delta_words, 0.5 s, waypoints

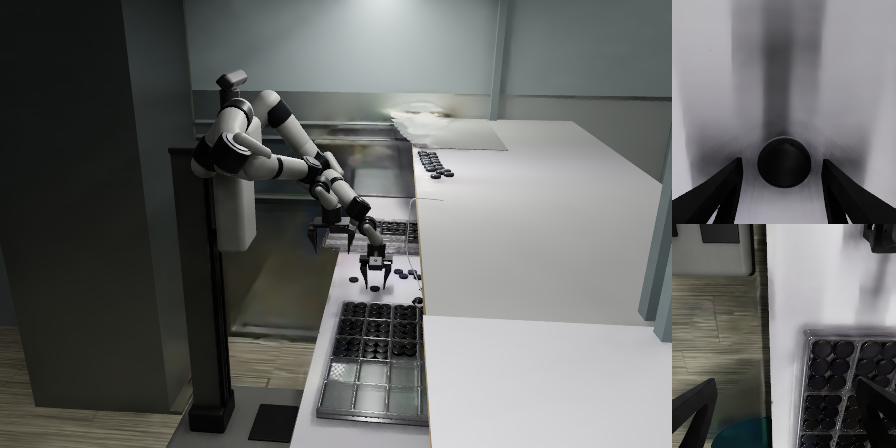R -10 658 1584, 3 100 -1, 100 -3 -9, 89. L 123 813 1668, -2 98 -19, -100 0 9, 49. Camera 826, 0 34 94, 100 0 0

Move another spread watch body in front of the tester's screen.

L left 1 up 1 near 4 tipnear 1 cw 1 open 1
